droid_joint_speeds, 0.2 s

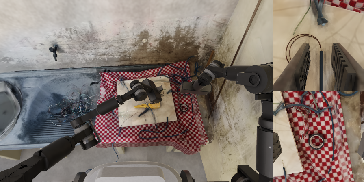R joints 33 91 -72 -88 139 29 53, 524 -325 252, 23 -3 -97, -14 -99 0, 80. L joints -130 -113 152 -57 -31 60 7, 576 -162 135, 18 -56 -81, -94 -34 3, 23. Camera 28 -23 1285, 45 1 -89, -2 -100 -2

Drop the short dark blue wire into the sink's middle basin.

[0.00, 0.00, 0.00, 0.00, 0.00, 0.00, 0.00, 0.00, 0.02, -0.04, 0.00, 0.12, 0.01, -0.09, 0.05, 0.72]
